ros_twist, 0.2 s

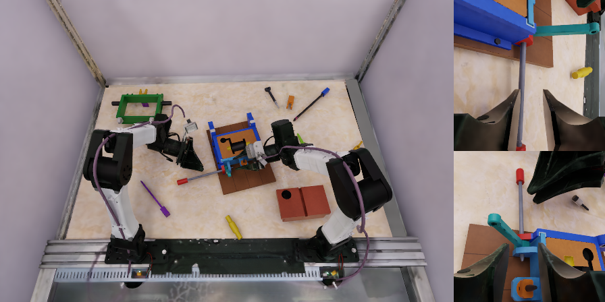R 269 -26 108, -13 97 -22, 91 21 36, 31. L 285 103 61, -14 -92 -36, -67 -18 72, 25. Camera -159 -17 945, 49 3 -87, 0 -100 -3

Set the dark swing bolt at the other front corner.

right_twist: {linear: {x: 0.067, y: -0.034, z: 0.044}, angular: {x: -0.05, y: 0.11, z: -0.31}}
right_gripper: {position: 0.032}
left_twist: {linear: {x: 0.002, y: 0.006, z: 0.004}, angular: {x: -0.01, y: -0.01, z: 0.01}}
left_gripper: {position: 0.026}
